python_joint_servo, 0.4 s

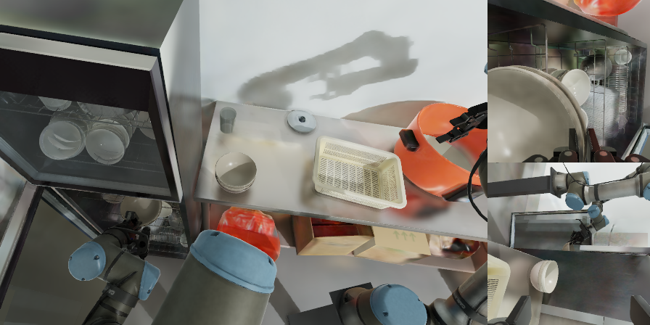R joints -129 -122 -48 -163 133 109, 401 -567 425, -9 94 -33, -3 33 94, 88. L joints -34 -83 -153 -20 57 -202, 407 401 70, 55 -16 -82, -79 24 -57, 10. Camera 46 195 939, 53 -20 -82, -21 -97 10
right.servo_j([-2.256, -2.121, -0.832, -2.844, 2.319, 1.905])
right.gripper.move(0.088)
left.servo_j([-0.596, -1.453, -2.677, -0.346, 0.991, -3.527])
left.gripper.move(0.010)

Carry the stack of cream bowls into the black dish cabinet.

left.servo_j([-0.644, -1.575, -2.666, -0.175, 0.949, -3.602])
left.gripper.move(0.000)
